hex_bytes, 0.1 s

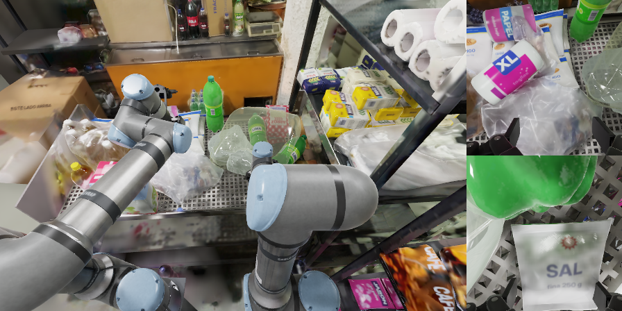R 98 929 561, 0 100 1, 60 1 -80, 87. L -266 617 668, 0 91 42, 100 0 -1, 87. Camera 940, -1 76 65, 100 2 0

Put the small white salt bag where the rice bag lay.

800800800800800800000800800800800800800000
